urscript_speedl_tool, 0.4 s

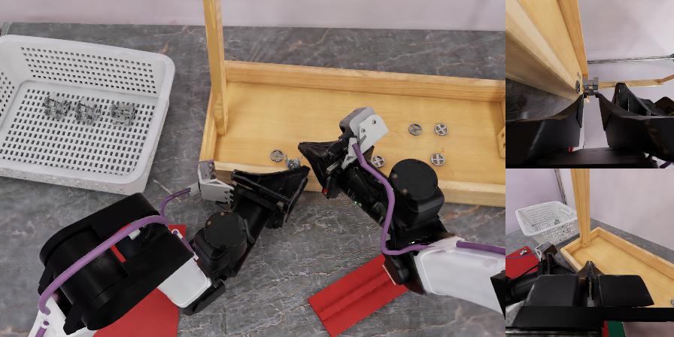R 81 695 410, -66 3 75, 75 0 66, 0. L 72 762 393, 47 3 88, 3 -100 2, 31. Camera 841, 0 88 47, 100 0 0

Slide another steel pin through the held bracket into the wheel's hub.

speedl(in_tool([-0.005, -0.002, 0.001, 0.01, 0.00, 0.01]), a=5) # right
rq_move(255) # right
speedl(in_tool([0.000, 0.000, 0.000, 0.00, 0.00, 0.00]), a=5) # left
rq_move(255) # left
